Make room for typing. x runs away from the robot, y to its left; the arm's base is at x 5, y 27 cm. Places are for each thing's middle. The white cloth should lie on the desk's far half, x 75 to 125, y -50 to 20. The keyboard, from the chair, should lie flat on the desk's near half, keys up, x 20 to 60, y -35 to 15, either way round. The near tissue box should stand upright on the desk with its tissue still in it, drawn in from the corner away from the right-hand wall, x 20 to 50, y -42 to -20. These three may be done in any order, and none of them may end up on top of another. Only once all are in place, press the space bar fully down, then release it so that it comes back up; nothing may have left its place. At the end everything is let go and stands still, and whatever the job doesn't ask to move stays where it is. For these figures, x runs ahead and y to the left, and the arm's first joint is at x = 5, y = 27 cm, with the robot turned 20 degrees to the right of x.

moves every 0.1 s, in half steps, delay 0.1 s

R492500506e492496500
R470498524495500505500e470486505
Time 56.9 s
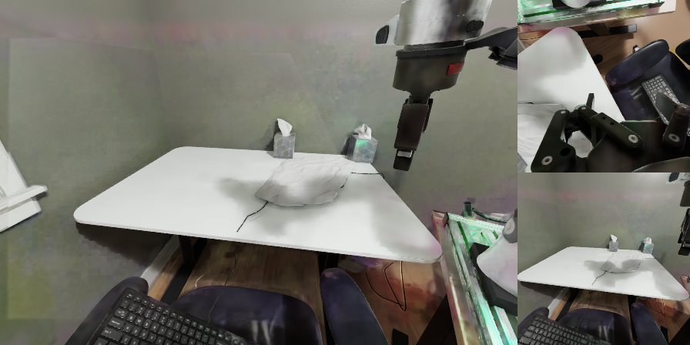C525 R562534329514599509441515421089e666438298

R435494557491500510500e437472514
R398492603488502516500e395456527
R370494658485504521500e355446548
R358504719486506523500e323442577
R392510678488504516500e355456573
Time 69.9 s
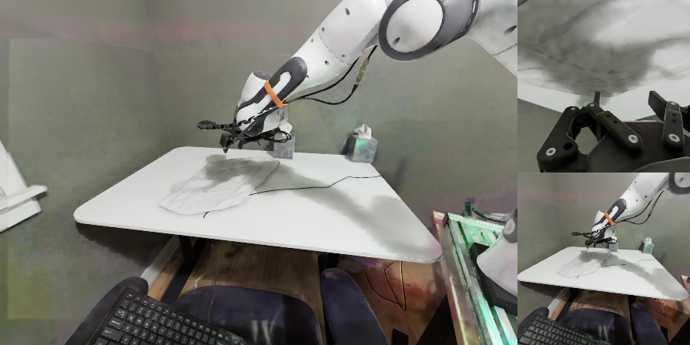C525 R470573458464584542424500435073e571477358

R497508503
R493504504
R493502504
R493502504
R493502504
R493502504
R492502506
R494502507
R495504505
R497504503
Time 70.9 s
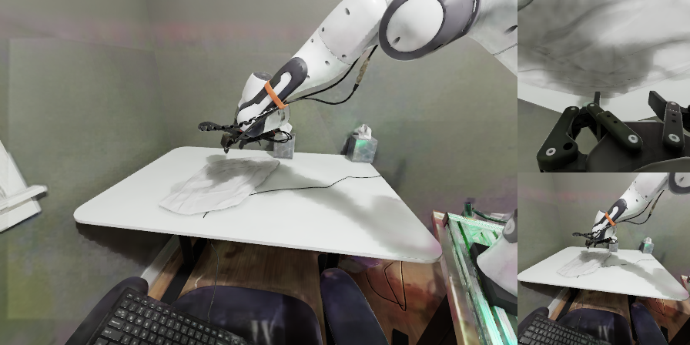C525 R471574458465584542424500435073e571477358

R498504501
hold
hold
hold
hold
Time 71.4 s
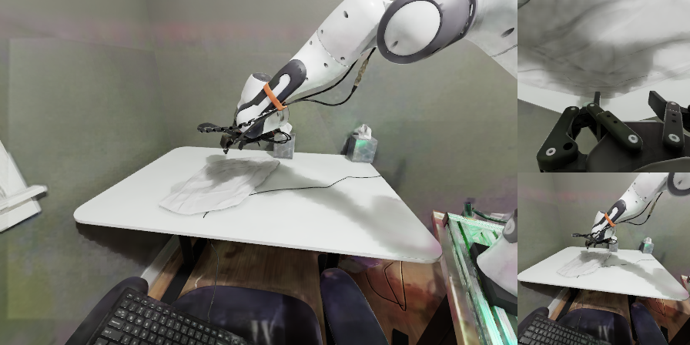C525 R470575458465584542424500435073e570478359

hold
R513502505498504500500e502498500
R544510523495512497500e504494501
R593518549491526496500e508486502
R653526573485542494500e514478503
R715530592481558495500e520468503
R771526597476574498500e527456500
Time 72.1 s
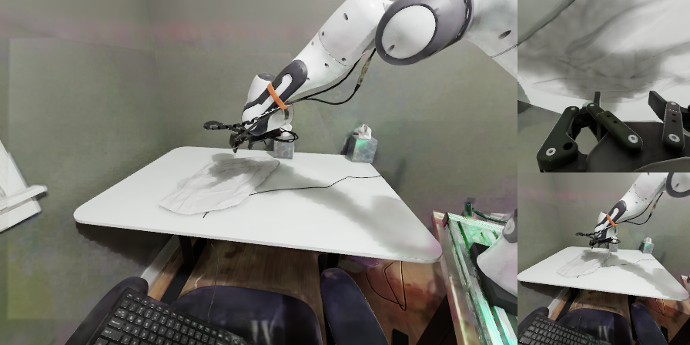C525 R484577467473586543415500447073e571478360

R706514557482556500500e522458495
R736500545478566505500e527446490
R770486531476580513500e532434485
R716484510478564513500e526440484
R760472506479578518500e537430484
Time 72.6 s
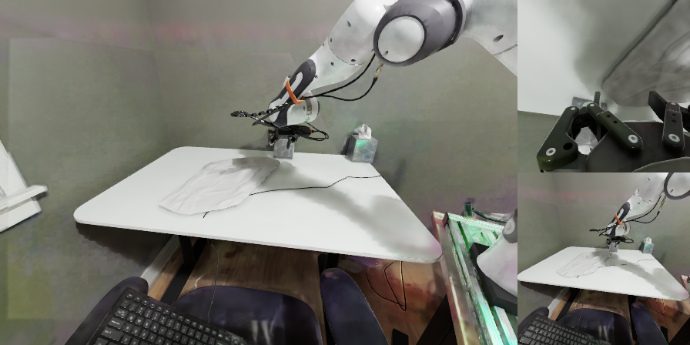C525 R530580486493591541401498488073e574474362

R790464488479592528500e543424483
R726470475484574525500e535434482
R754462461484584533500e544428480
R765454441487596544500e549424477
R697466442491576539500e538436476
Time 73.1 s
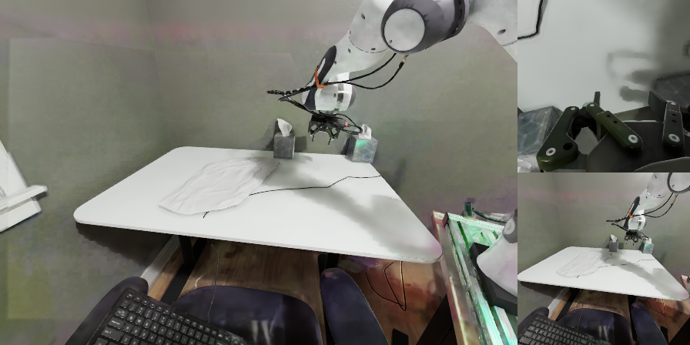C525 R579574491502594534409487540073e580467362

R712458427493582546500e547430476
R709456414499590555500e552426473
R725450401503602564500e556424470
R723448392509604568500e563422468
R693452389513598569500e566422466
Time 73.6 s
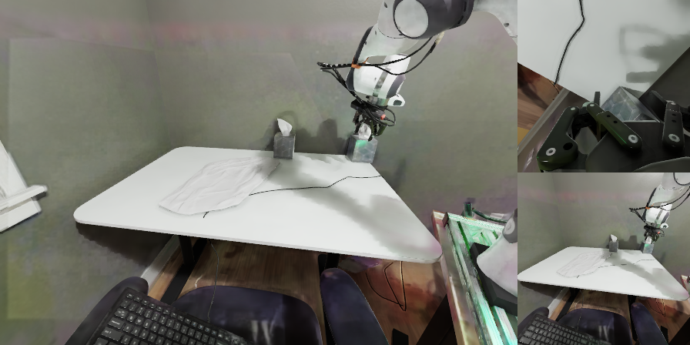C525 R625564483496594534452468582073e586459360

R652460394515586565500e564428466
R610470407515572559500e555436466
R573482425513556548500e547448468
R540492446512538536500e537458474
R512500466509524523500e528470478
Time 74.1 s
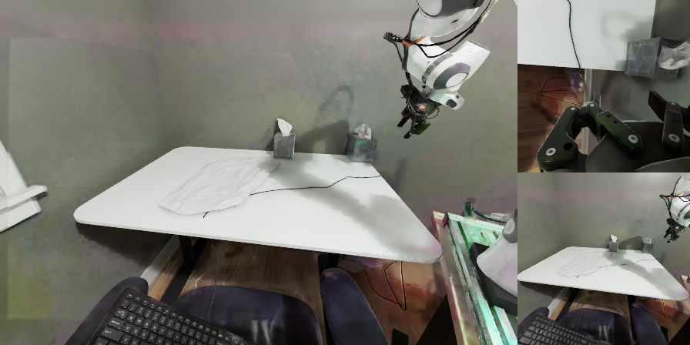C525 R655556469486588546508455589073e593451358

R495504478505514515500
R490506483504508511500
R491506488504506507500
R497506487504504507500
R501506486504504507500
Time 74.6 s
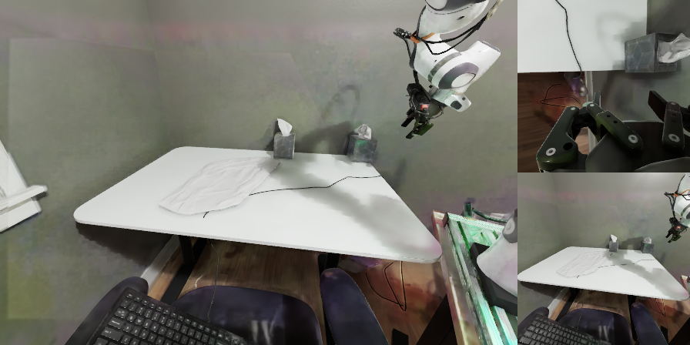C525 R655555467484586548516454587073e594449356

R503504486503504505500
R502500492
hold
hold
hold
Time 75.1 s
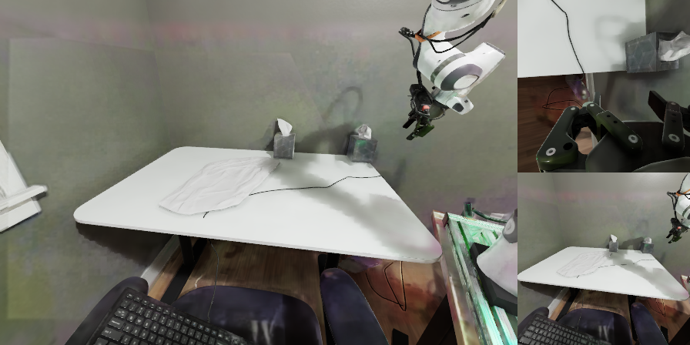C525 R655556465482585549520454587073e596448355

hold
hold
hold
R502502500
R502504500
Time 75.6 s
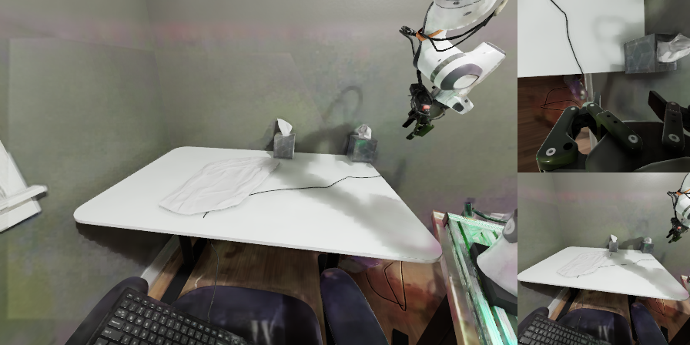C525 R655556466482585550519453586073e597447355

R502504500
R502504500
R510512527504498499500
R518522556506496501500
R525530576508496502500
R535532595510494502500
R538534601510494502500
R534536600509492504500
